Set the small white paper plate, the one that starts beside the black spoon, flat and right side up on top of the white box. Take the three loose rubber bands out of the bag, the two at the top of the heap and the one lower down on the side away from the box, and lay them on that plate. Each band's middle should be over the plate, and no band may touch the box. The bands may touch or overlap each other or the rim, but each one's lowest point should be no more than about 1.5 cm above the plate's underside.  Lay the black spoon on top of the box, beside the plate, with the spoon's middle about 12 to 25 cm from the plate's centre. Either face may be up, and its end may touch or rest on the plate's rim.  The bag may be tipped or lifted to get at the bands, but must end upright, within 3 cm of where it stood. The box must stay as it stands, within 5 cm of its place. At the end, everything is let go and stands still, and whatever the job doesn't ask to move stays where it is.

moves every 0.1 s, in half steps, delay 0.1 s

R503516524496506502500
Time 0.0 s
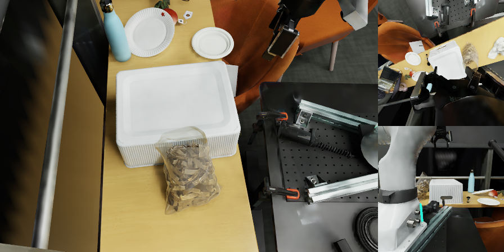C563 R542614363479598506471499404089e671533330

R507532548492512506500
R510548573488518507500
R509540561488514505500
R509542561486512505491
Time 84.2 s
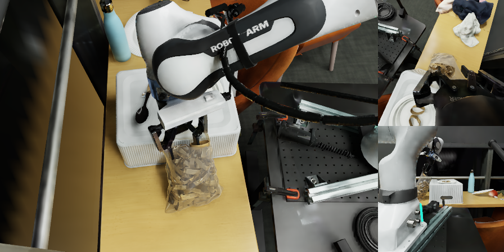C563 R496661319515588454411493456068e592549333

R485524525497504488500
R483522519496502492500
R483518519496502492500
R481518521496502494500
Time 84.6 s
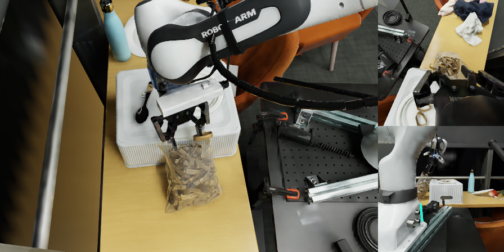C563 R497661324519585452410497457068e590551335

R481516519496502494500
R481516517
R481518515498500496500
R481518513498500496500
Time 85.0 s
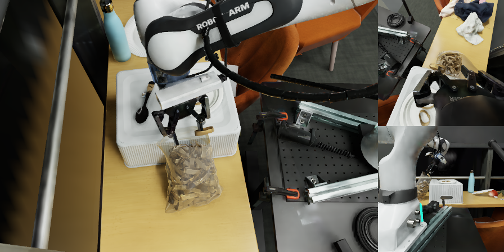C563 R498662327522584450409499459068e589552337

R481518511
R480518507
R480518503
R478516501
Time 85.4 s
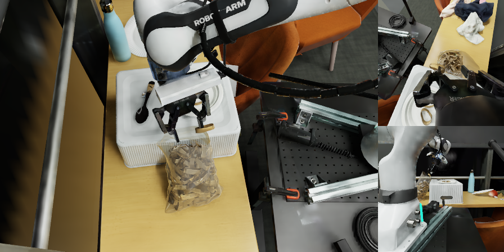C563 R499662329523583449409500459068e588553338

R478516499
R478516499
R480516499
R482516499
R486512497
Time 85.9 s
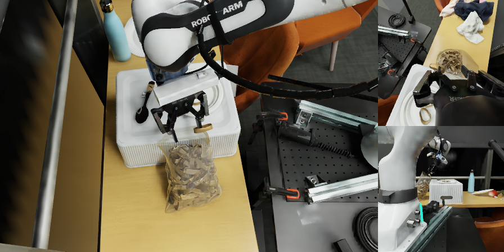C563 R497663330523583449409500459068e587554338

R492506498
R496500498
R498496496
R500494496
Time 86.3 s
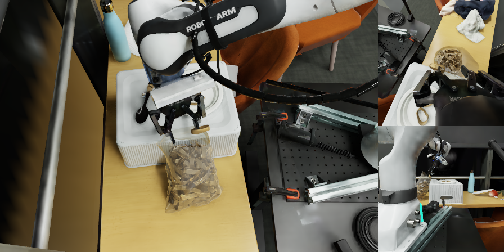C563 R496664330524583450409501458068e585556338

R502494496
R502496498
R502496498
R502496498
R502496498
R502496498
R502496498
R502496498
R502498498
R504498498
R504498498
R504498498
R504500500
R504500500
hold
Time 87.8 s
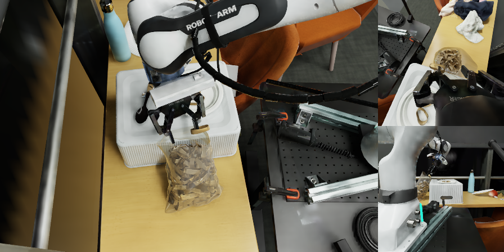C563 R496664329523583449409500458068e585556338

hold
hold
hold
hold
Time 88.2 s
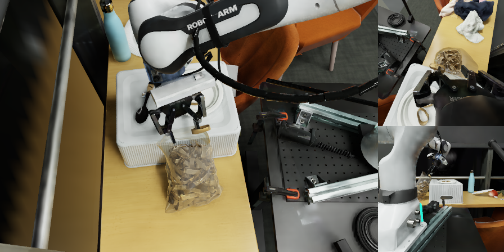C563 R496664329523583449409500458068e586556338

hold
R496478506
R493454514
R486456541500500506500
R476466569499502512500
R476482569499502512500
R474496579499500514500
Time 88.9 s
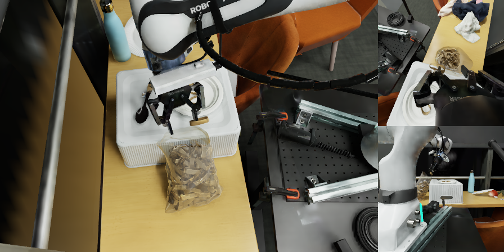C563 R495658333520584449409498460068e587554339

R468502582499500516500
R466504570499498514500
R460506576501500516500
R456510582501500518500
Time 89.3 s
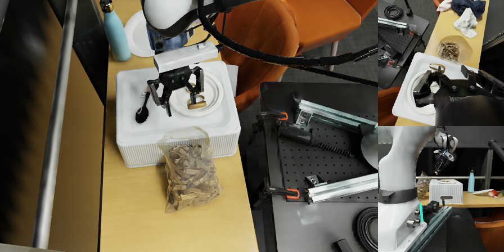C563 R493656346514585448408492462068e588554343

R456514574501500516500
R456528576501498516500
R454538578501498518500
R457564560501498514500
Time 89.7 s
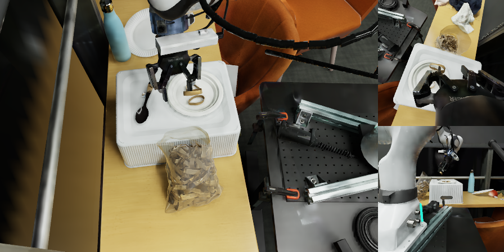C563 R490656356506586449408485463068e588555347

R464582542502498508500
R471572524502496504500
R473572513504492506500
R474564507505488510500
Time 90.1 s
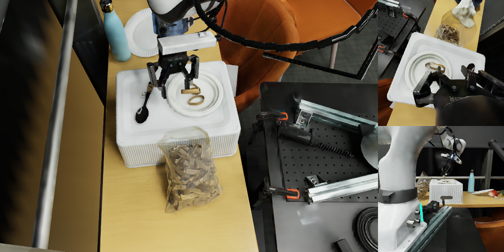C563 R488663362504586449408482464068e586558349

R476550505505490510500
R482538499513482517500
R490528495521474525500
R498520492526466529500
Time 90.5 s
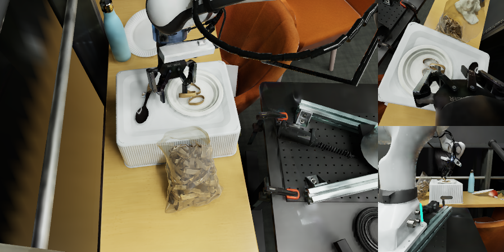C563 R486671363501588452412478458068e584560348

R511512489530462530500
R519504489534458530500
R523506489534458532500
R525506489534458532500
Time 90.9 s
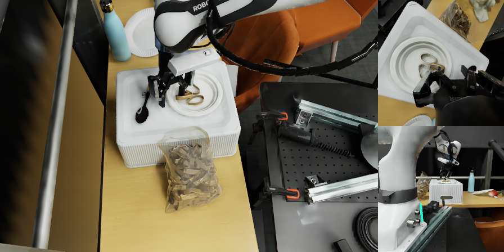C563 R485672362493593464423472442068e587555344

R527506489534458530500
R527506489534456530500
R525506489534456530500
R523504489534456530500
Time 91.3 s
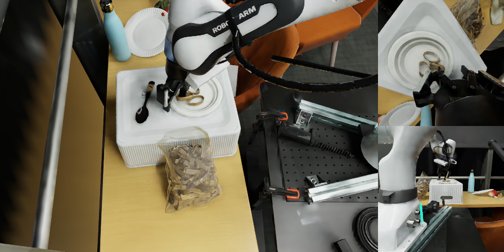C563 R486673361485596475438471427068e592550340

R523502489534456530500
R518500493527468521500
R514500495517478511500
R508498496510486505500
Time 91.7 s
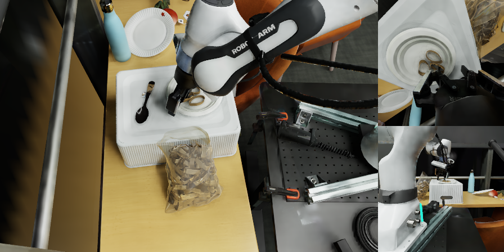C563 R488674359474595486455475414068e597546338

R502496500508488502500
R498496500508490502500
R496496500506490502500
R496496498504492502500
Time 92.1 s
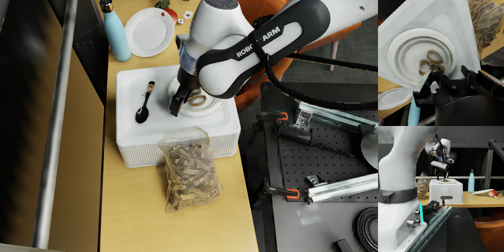C563 R490674359473595488458477412068e598545338

R496496498502494502500
hold
hold
R502500504
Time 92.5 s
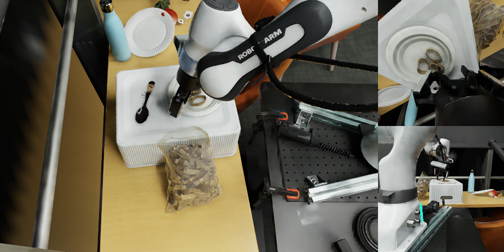C563 R489674358472595488462478410068e598545338

hold
hold
hold
hold
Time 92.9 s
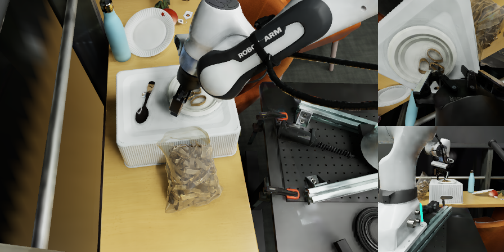C563 R490674359472595488462478410068e598545338

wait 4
R502488500
R504476502
R506464502
R510458503
R510468503
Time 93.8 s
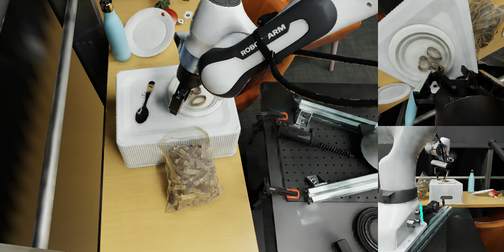C563 R489670359471595489463478410068e600544338

R512482501498504496500
R510494501498504494500
R510500501498504494500
R508502500498504494500
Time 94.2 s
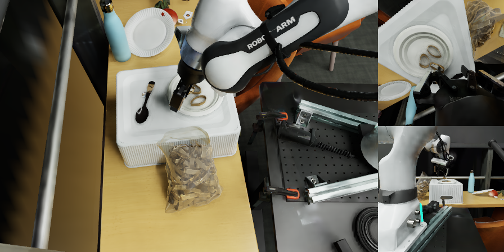C563 R490667359470595489464478410068e602542338

R506502502498504496500
hold
hold
R498498496
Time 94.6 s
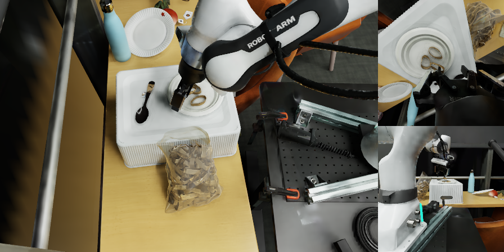C563 R491668360472595488462478410068e602542338

R496498496
R496498496
hold
hold
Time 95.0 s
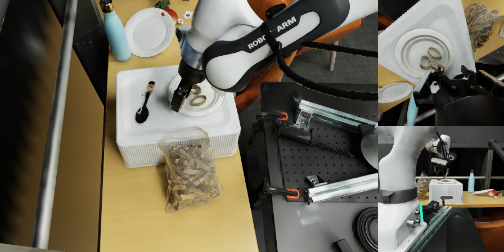C563 R491667359472595488461478410068e602542338

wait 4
R494516500501502484500
R492534500504502468500
R484546501504502460500
R476556503506502460500
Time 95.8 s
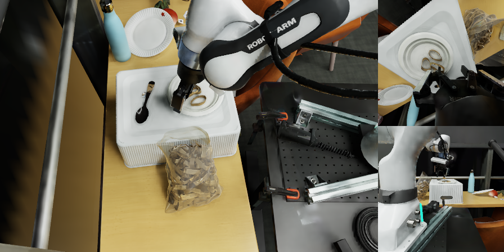C563 R492667359479597488460480410068e602542338

R472552505506502470500
R474548507505498480500
R480540505505494488500
R490530501502478494500
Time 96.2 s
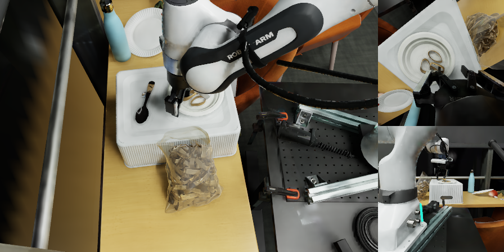C563 R491673359496599490458490410068e594548337

R498522498502464496500
R502516496500452498500
R504514492498446500500
R504514492498442500500
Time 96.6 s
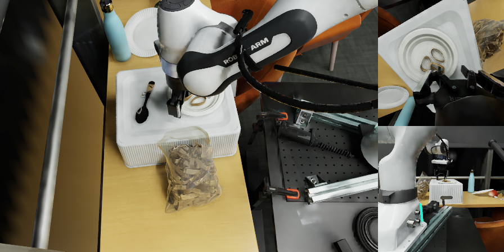C563 R492674359500600492472493404068e592549337

R508512494496442500500
R510510497496442500500
R510508497496442500500
R506506496496458502500
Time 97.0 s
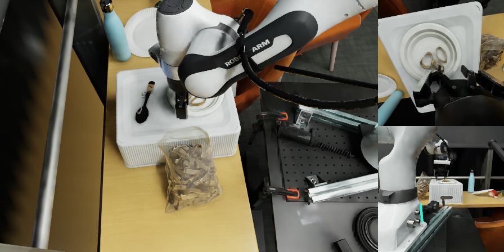C563 R494675359503600493495493400068e592549337

R502504494496474502500
R500504492496484502500
R500504492496490502500
R500504492496492502500
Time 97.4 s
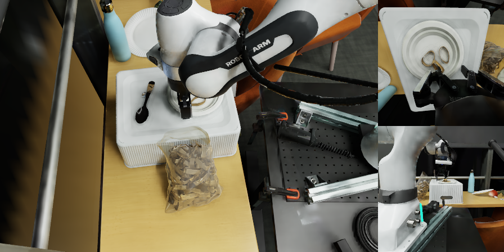C563 R494676359504600494510493401068e592550338

R500504492494492502500
R500502494496494502500
R500502496
R500502496
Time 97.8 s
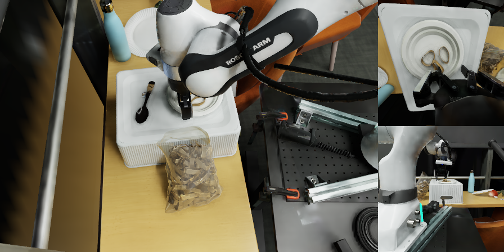C563 R494676359504600492513492401068e592549339

R500502496
hold
hold
hold
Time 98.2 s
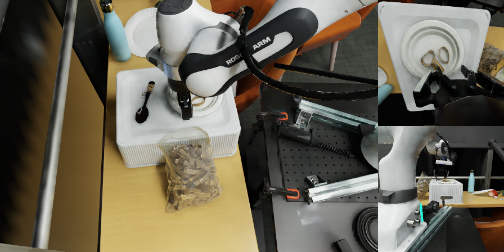C563 R494676358503600492514491401068e592549339

hold
hold
hold
hold
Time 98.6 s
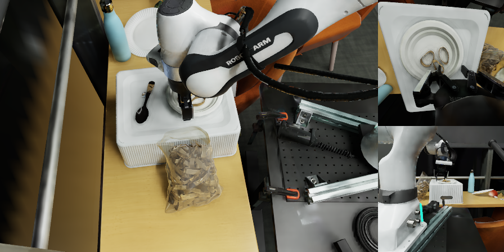C563 R495676358504600492514491401068e592549339

hold
R500490500
R504478498
R506452496
R506428496
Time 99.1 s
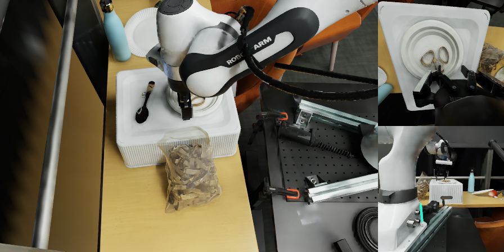C563 R494675358503600492514491401068e593549339

R500398496500502498506
R492376496500502496506
R480360497500502496512
R470354500502502494507
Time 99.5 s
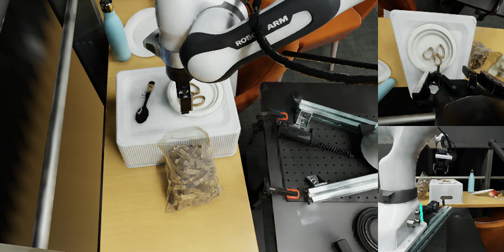C563 R493661357501599490515490402074e598545339

R464356502504502494515
R460360506506504494509
R470406508506504494507
R481450509506504492500
